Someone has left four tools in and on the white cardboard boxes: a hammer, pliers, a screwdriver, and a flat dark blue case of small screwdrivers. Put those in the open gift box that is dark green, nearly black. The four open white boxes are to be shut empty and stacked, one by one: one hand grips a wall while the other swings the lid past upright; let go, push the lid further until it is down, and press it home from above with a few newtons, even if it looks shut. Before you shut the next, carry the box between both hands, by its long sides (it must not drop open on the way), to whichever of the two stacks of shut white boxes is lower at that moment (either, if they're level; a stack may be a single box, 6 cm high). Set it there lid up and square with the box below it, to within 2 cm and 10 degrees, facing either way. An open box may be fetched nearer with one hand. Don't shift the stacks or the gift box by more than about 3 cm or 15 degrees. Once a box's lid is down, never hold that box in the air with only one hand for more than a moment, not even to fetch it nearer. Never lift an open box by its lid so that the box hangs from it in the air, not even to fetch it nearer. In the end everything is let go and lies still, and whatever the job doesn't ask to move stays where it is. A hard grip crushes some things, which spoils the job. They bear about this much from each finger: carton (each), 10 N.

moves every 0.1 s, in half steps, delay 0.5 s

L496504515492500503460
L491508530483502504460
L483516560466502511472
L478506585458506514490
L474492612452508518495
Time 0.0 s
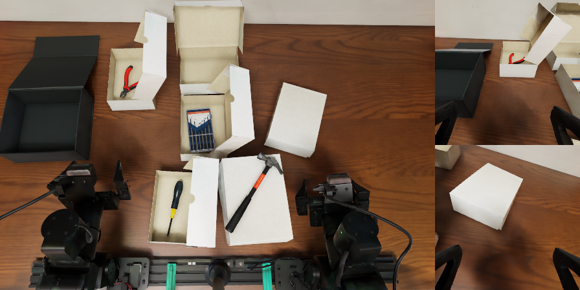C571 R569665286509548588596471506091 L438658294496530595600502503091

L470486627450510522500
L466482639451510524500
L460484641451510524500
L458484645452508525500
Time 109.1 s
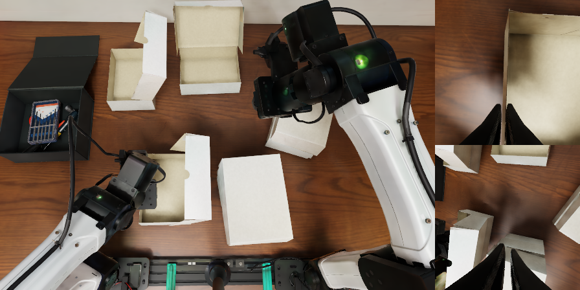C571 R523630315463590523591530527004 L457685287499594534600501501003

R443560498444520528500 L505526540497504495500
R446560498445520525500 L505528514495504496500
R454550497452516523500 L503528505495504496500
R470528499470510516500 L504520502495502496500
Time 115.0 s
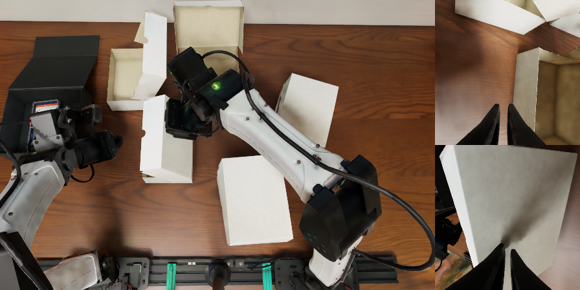C571 R476661312450587501587550503004 L443680314541576551587451503006

R526564499499508488500 L516510484495502496500
R522552497498506489500 L514508485497504495500
R518542495497504492500 L514508485497504495500
R515538494497502492500 L514508485497504495500
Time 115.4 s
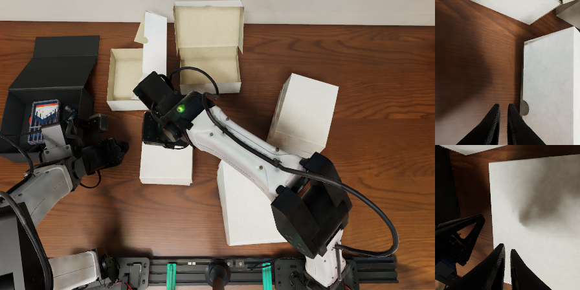C571 R466672313458590513591542504004 L444689313544574551586448501006

R517534493496502493500 L512508489
R516530492497502495500 L510504493
R516526492497502495500 L507502496
R516524492496502493500 L503500498
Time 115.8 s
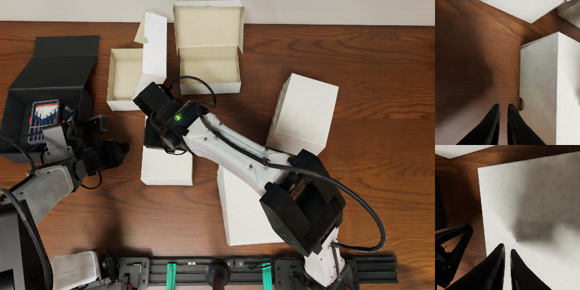C571 R467679314461591516592539502004 L445690313544574551585448502006

R514520493497500495500
R514520493497500495500
R514520493497500495500
R511512498
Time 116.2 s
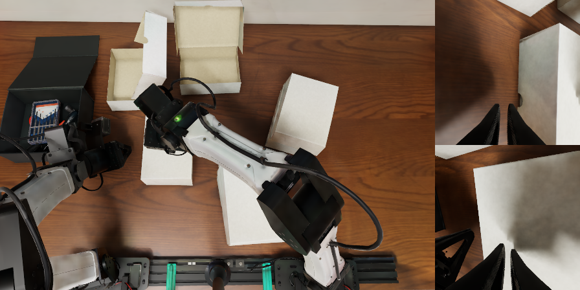C571 R467680314461591516592539502004 L446691312546574549584446502006

R507508500
R506508498
R505508497
R505508497
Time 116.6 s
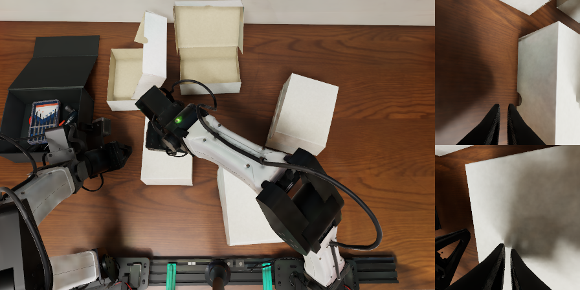C571 R468682313462591515593538501004 L446691311547574549584446501006

R508492497
R511478498
R544468497493496504500
R574456498489494512500
R617456498483490521500
R635456500480486528500
R611476497484484530500 L502500499
R578496493491480530500 L503500501
R525522490498480526500 L509498499
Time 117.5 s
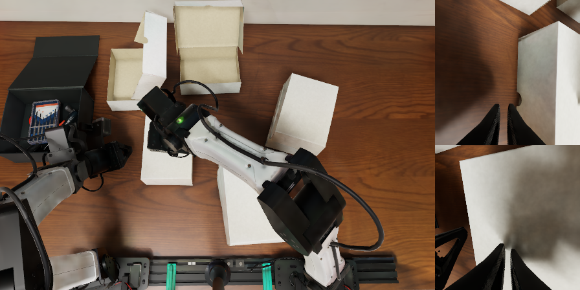C571 R471682312462592513593538500004 L446691311547574549584446501006

R491534494503482522500 L512496499
R470522499505486518500 L517494500
R469520497500492510500 L519492504
R462504497500494507500 L523490506502494503500
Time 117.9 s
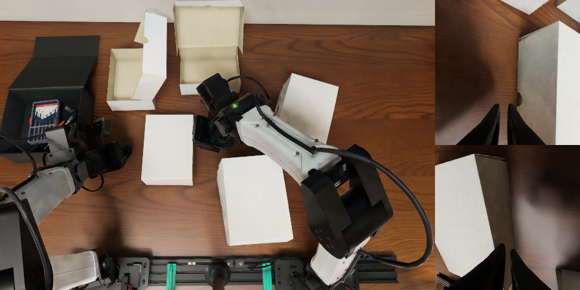C571 R497685313456590500590543492004 L447691311547574549584446501006

R454490500501494509500 L523492506502492503500
R453482503503496508500 L517494508501492502500
R456478510503498508500 L510496508499490503500
R464474517504500509500 L502496506499492503500
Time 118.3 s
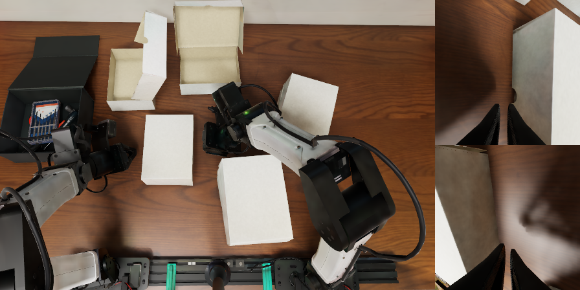C571 R497692312451587499587549497004 L451692310549574547584445499006

R469472521507500510500 L496494505501492502500
R475472520507500510500 L491494508502494503500
R476472518506498508500 L491492508502494503500
R478472517506498508500 L491492508505494504500
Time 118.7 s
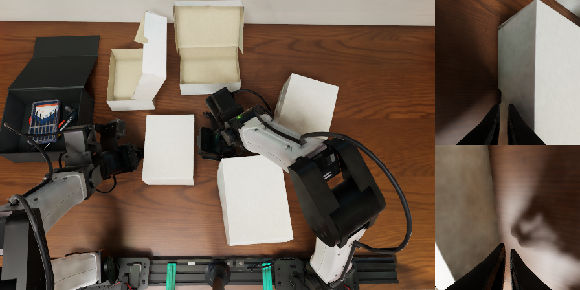C571 R493694310451587496587549499004 L455691310549574547584445499006

R478472517506498508500 L492492510504494502500
R482476512504498507500 L494494506
R486484505 L497496502
R489488502 L499496503
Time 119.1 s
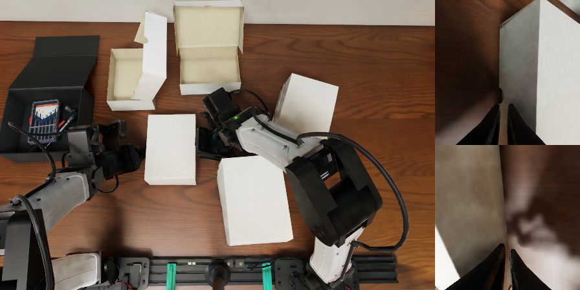C571 R492694310451587496587549498004 L456692310548574547584445501006

R492490498
R493492500
R494494499 L504498499
R494494499 L504498499
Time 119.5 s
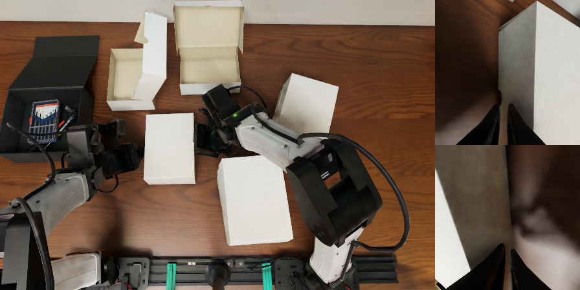C571 R491692312449586498586551499004 L455691311546574549584446502006

R495496496 L504498499
R496496498 L504498499
R496496498 L504498499
R496496498 L504498499
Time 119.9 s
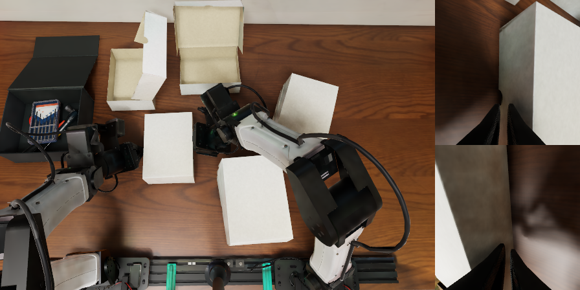C571 R490691313449586499586551500004 L454691311545575549585447503006

R496496498 L504498499
R496496498 L504498499
R496496498 L504498499
R496498498 L504498499
R497496499 L504498499
R497496499 L504498499
R497498499 L504498499
R497496499
R497496499
R497482499 L504482499
R497464499 L504466499
R499428503 L505430504
R500394510505502504500 L506396515506502501500
R506358515509504506500 L510362529511502502500
R511342519512504507500 L516346535512502504500
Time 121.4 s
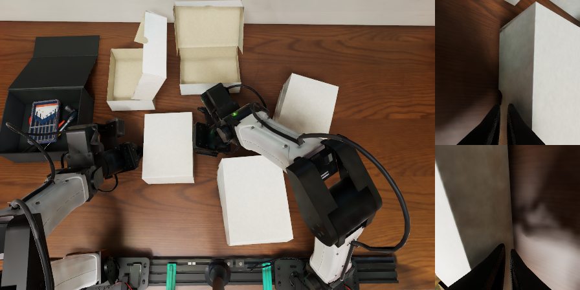C571 R490691312449586498586551499004 L454691311545575549585447503005

R519340521512506507500 L526344531511504502500
R523344523512508507500 L531346528509504503500
R528350520512508507500 L535352523507504503500
R531354520512508507500 L537354523506502501500
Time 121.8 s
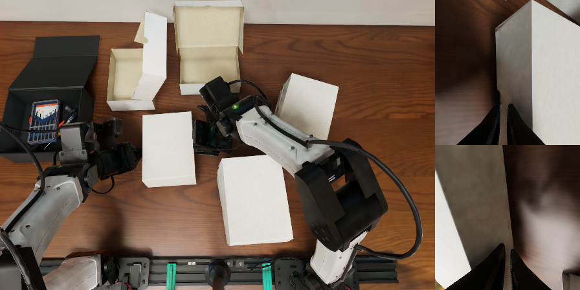C571 R491683310451587494587549497004 L455682308547576545584446505005

R549376522511512505500 L554374526506504501500
R565396524511514505500 L572396531504506499500
R593436524508518504500 L601440535500508500500
R610464527508522504500 L619470540496510501500
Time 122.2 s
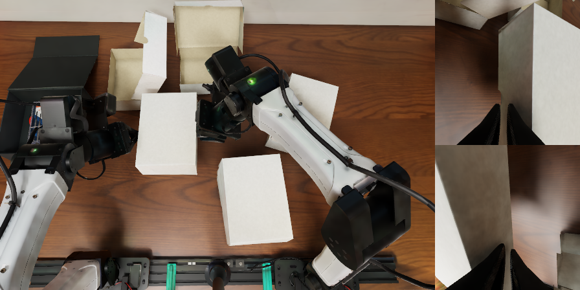C571 R495655311450587496587549494004 L459655311547575546585447501005

R626484526507524503500 L633490543494510499500
R630500514501522502500 L638492551497508499500
R631512508497520502500 L640490553500508500500
R631518508494520502500 L640486557503506501500
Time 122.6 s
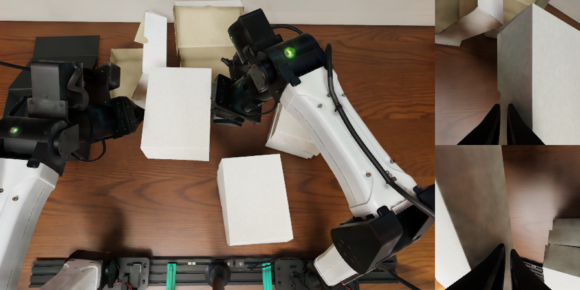C571 R505638314450586503585550487004 L470636315549573547585447494005

R630518506496520501500 L640484557503506501500
R630518506496522501500 L641484559504508499500
R629524505496520501500 L640490557506508501500
R624532505496518501500 L640502553504508502500
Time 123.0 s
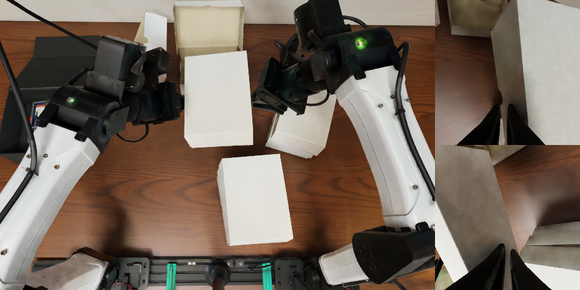C571 R525633320450585516582552476004 L489637320553575540584447488005

R619550509496512501500 L635524549504506502500
R614570512492510503500 L629544548504506502500
R595592513491504504500 L610562541503504505500
R582604510492502503500 L596570539505502504500
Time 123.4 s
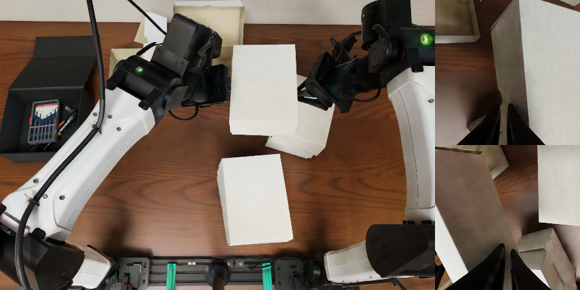C571 R551634325454585525575552461004 L516636329557574534582446480005

R553604500491498504500 L568566529506498506500
R535600491489496505500 L547558524508496504500
R517584486489496505500 L528540517508496504500
R505574482489496505500 L517536510507496503500
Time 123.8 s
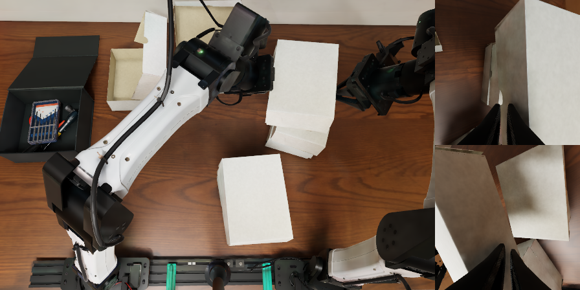C571 R569637327457585531571553454004 L534640335560574530580445475005

R500556483489496505500 L511538502502496506500
R498546482489496505500 L509536496498496508500
R499538484491498504500 L511526498500496507500
R499538484491498504500 L511526498500496507500
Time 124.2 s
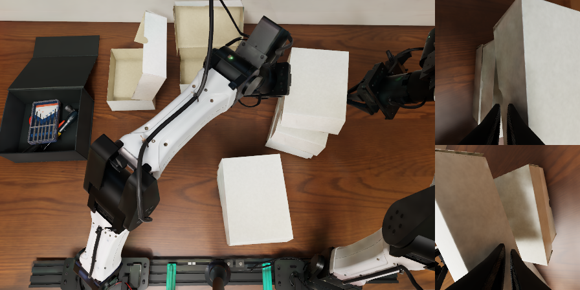C571 R578648330458585533571553453004 L543650339561574529579445473005

R499538484491498504500 L511526498500496507500
R499536484491498504500 L511526498500496507500
R501528487492498503500 L509524496500498507500
R503518493494498502500 L509520496
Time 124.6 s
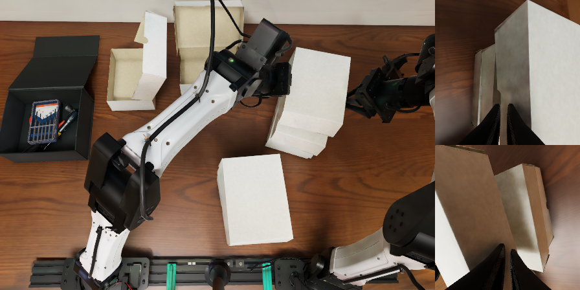C571 R579651330457585532571553454004 L544652340561573531579445473005

R501510497 L506512498
R499504498 L504502499
L503496498
L503494498
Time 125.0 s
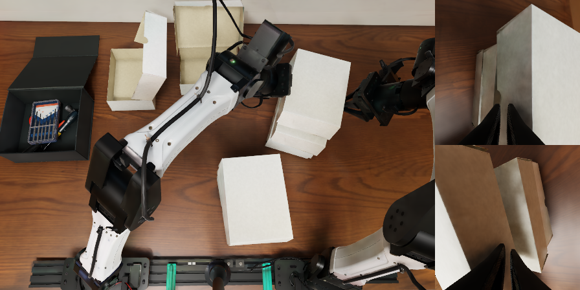C571 R579655329456585529570553452004 L544653340559574532581447474005

L503494498
L503494498
L503494498
L503494498
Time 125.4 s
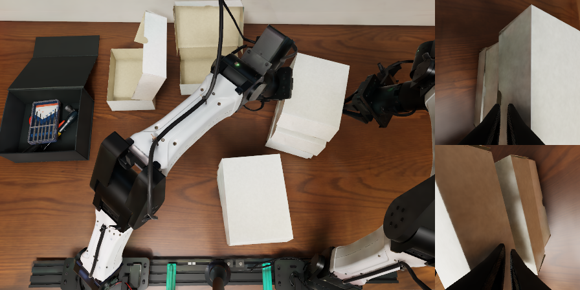C571 R579656329456585528571552453004 L545655340557575532582448474005

L503494498
L503494498
L503494498
R499506498 L503498498
R498512497 L503504498
R497524492 L502514496
R498530494 L501522494
R499528498 L498536489
R500522500 L494542487
R501514504507500500500 L494536487
R501510504506500501500 L494530487
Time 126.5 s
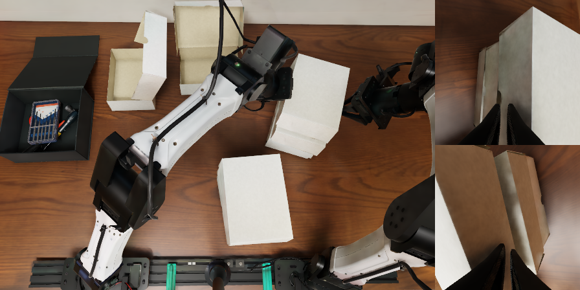C571 R579658327456586526571551451004 L545655340558575533581448474005

R501504504 L494524487
L495518486
L495514486
L495514486
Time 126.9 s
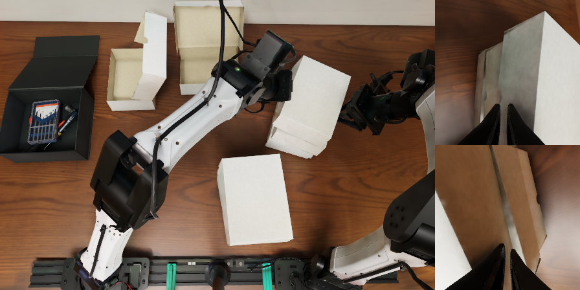C571 R578663326456586526571551451004 L545658341558574533581448473005

L495514486
L495514486
L495514486
L495512486
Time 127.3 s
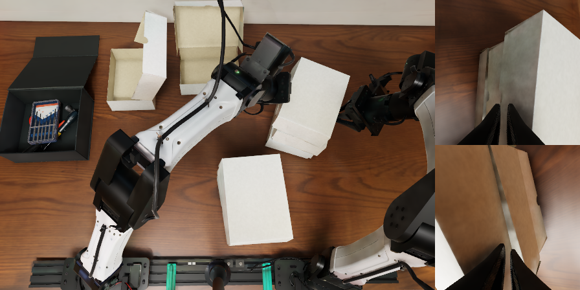C571 R578664327455585526570552451004 L545660341558574533581448474005

R520500494 L478506500497502499500
R539502486500500500500 L463502513500500500500
R551490482 L447490519
R558478485 L430474528
R554476497505500489500 L428474532505494504500
R548482506507502486500 L428472539506488506500
R537492501503502486500 L433470540509486506500
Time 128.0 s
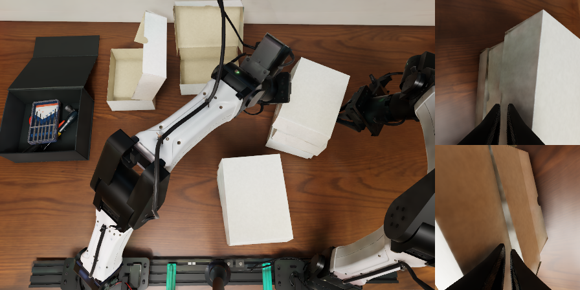C571 R579664326454585527570553452004 L546660340559574532581447473005

R537492501501504487500 L438472540511486505500
R537494501500504486500 L439468541511484505500
R537494501500504486500 L439470541511484505500
R532500498498504487500 L445474537511486505500
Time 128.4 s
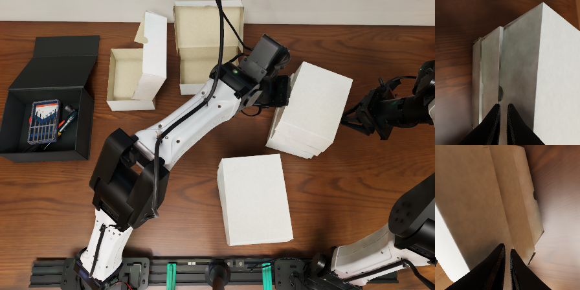C571 R582662324449582525568556452004 L546661338562574525578445470005

R524504496498502489500 L462490523507490507500
R515504497497502492500 L482508510503494508500
R507502500 L494516502
R502500499 L497514499
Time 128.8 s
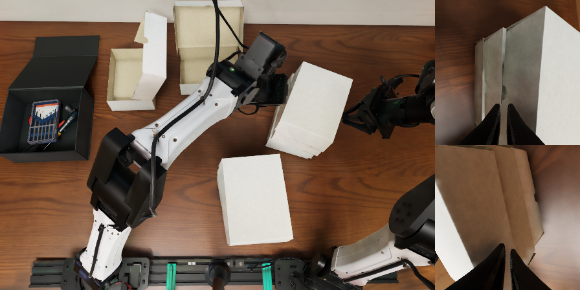C571 R583661324450582527568557453004 L544660339562574526578444471005

L501512497
L503510498
L503504498
L503504498
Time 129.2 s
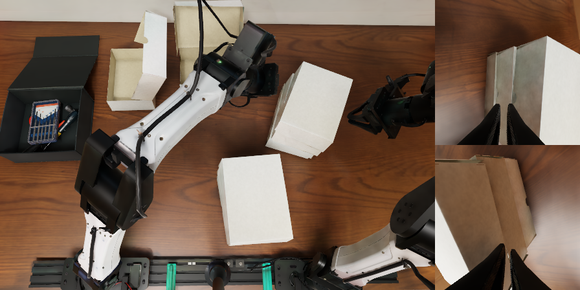C571 R586661324455585527570553452004 L538656343559574533580447473005

L503504498
L504504499
L503504501
L503504501
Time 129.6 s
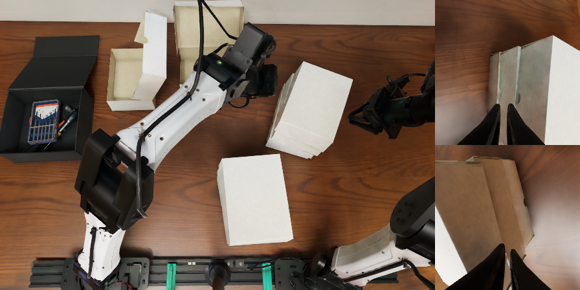C571 R586661324455585526571552452004 L537657343558574533581448473005

L503502501
L503504501
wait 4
R503480498 L486492505500500500540
R508460494 L470480509498498501540
R506428506508496497500 L431464513497496507518
R502408513514492495500 L396442522500494510500
R463418535522482490500 L366420528505492514500
R427438552532472486500 L354400526509492513500
R382462565536462483500 L349388523515492514500
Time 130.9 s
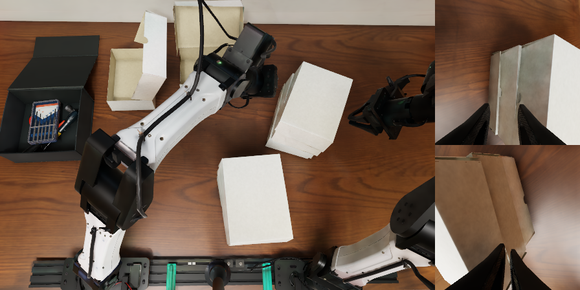C571 R586659322454585524569552450004 L536658342557576531582449474045

R364468570540458480500 L344392523516492516500
R363468561535462481500 L340404521515492522500
R372472553531464481500 L339412522511492524500
R394444550527472482500 L336416522511494527500
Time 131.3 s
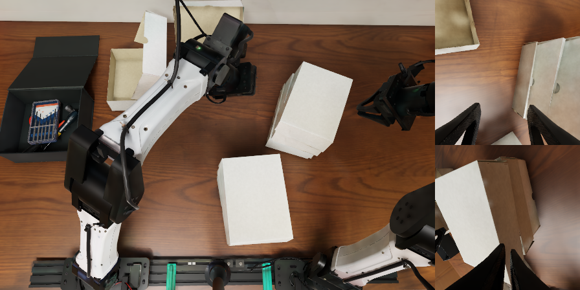C571 R582648326455585527574553458004 L515659343545586524589458485045

R409410552528474481500 L337420523511494527500
R428390554528480484500 L338442525509494528500
R437400550522482485500 L340466528503494529500
R458432541514486485500 L356514537497496528500
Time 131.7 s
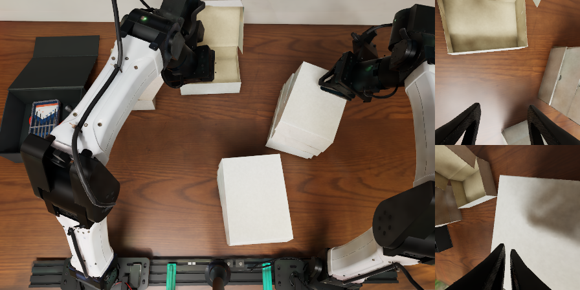C571 R560643338454582534584552487004 L492650344535591524594466492045

R471458536513490487500 L368548548495496525500
R488486525508494490500 L386586553490498521500
R498502518504496492500 L398606559491498518500
R501510512502498492500 L406618564491500516500
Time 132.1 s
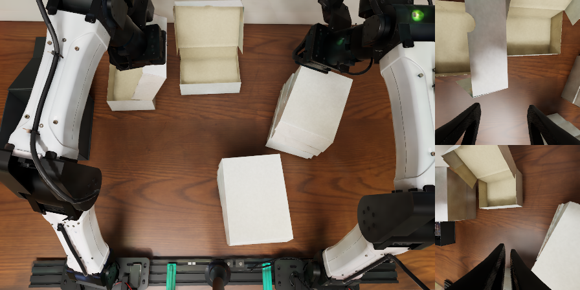C571 R542624345454579539588546510004 L463637346520594526598480499045

R502512511502498492500 L408622560488498515500
R501512509501498494500 L417614552490498514500
R500512510501498494500 L427602549495498513500
R498510508 L450568534500500510500
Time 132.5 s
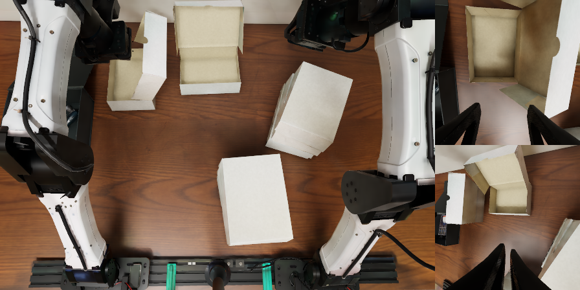C571 R538617348454579541589544515004 L444649354509597522599490503045

R500508507 L468542524503500508500
R501502504 L480516513
L485510503
L486510497
